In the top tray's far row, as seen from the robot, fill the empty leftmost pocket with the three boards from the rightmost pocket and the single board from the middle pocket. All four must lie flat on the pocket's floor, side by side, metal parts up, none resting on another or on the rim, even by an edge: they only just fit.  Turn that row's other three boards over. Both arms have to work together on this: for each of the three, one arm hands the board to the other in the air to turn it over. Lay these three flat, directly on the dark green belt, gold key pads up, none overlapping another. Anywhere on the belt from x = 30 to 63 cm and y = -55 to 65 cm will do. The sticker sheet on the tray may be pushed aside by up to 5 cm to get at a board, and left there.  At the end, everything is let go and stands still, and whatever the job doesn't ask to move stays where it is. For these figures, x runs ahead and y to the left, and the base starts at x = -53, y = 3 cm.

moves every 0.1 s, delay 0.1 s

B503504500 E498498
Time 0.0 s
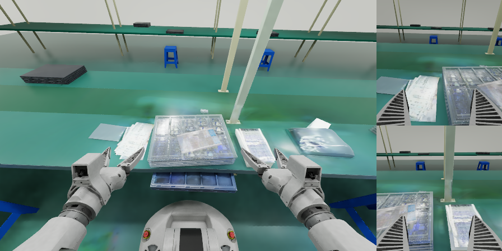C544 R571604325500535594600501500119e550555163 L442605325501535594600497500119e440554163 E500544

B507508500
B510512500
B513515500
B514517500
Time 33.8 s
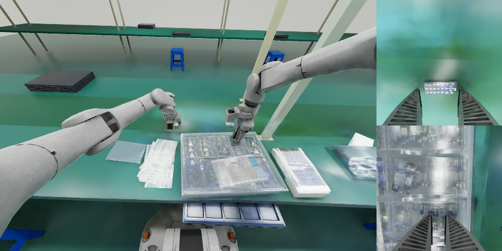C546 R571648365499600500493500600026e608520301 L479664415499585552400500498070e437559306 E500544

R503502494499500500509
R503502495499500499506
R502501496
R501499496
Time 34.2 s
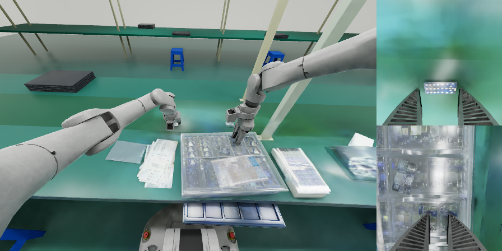C546 R571648365499600500492500600034e608519301 L479664415499585552400500498070e437559306 E500544

R501497496
R501489496
R503481497
R509486488500501500505
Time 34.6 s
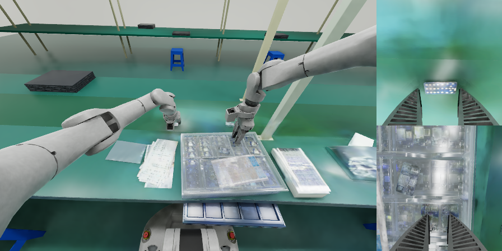C546 R570644363499600499492500600034e609518300 L479664415499585552400500498070e437559306 E500544

R513495479500502500505
R511505485
R505511496
R504509499
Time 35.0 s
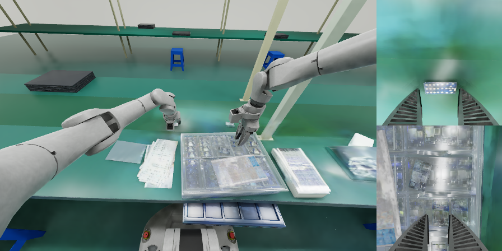C546 R573645358499600499493501600038e613516297 L479664415499585552400500498070e437559306 E500544

R504505498
R503502500
R503501500
R503501500
R503501500
R503501500
R502501500
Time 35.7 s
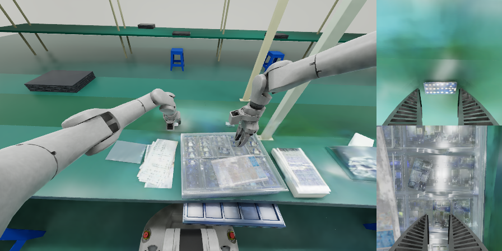C546 R573646358499600499494501600038e612516297 L479664415499585552400500498070e437559306 E500544

hold
hold
hold
R504491495500500500540
R508483490500500500540
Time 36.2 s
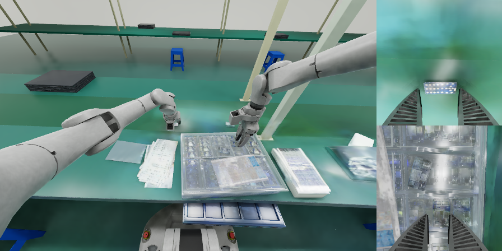C546 R575646357500600499494501600055e613516296 L479664415499585552400500498070e437559306 E500544

R508491490500500500526
R506505491500501500508
R503507494
R500503497
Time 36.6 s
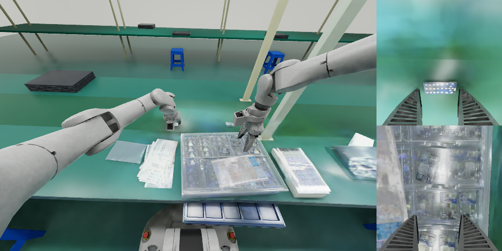C546 R577645354500600499495501600080e616514294 L479664415499585552400500498070e437559306 E500544

hold
hold
R498501498
R496502498500499500500
R497506499
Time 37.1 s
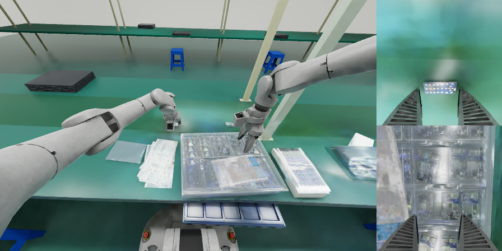C546 R577646353500600499494501600080e616515294 L479664415499585552400500498070e437559306 E500544

R498509500
R499508500
R498505501
R498502502
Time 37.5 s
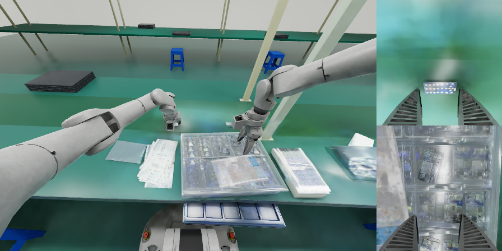C546 R577648352500600499494501600080e615516294 L479664415499585552400500498070e437559306 E500544

R498502503
R498502502
R498502501
R498501503500499501495
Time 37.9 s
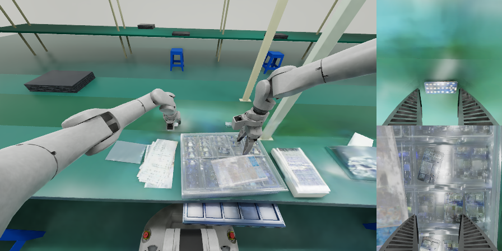C546 R577649353500600499494501600080e615516295 L479664415499585552400500498070e437559306 E500544

R498501504500499501495
R497501505500499501492
R497500505500499500493
R497500505500499500492
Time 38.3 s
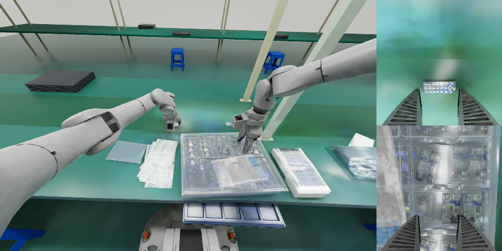C546 R577648354500600499494501600068e615517295 L479664415499585552400500498070e437559306 E500544

R498500505500500500492
R498500505500500501492
R498500505500500501492
R498501506500500501492
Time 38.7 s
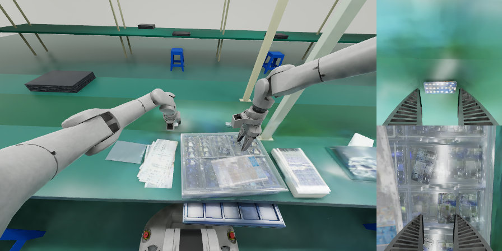C546 R577648356500600500494500600055e614517296 L479664415499585552400500498070e437559306 E500544

R498501507500499500492
R498501506499499500492
R498501504500499500492
R498501503500500500495
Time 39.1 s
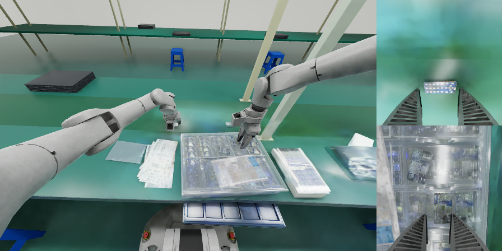C546 R577648358500600499494501600040e613518297 L479664415499585552400500498070e437559306 E500544

R498501501
R498501500
R498501500
R498501500
R498501500
R498501499
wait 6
R498497500
R498494500
R498493500
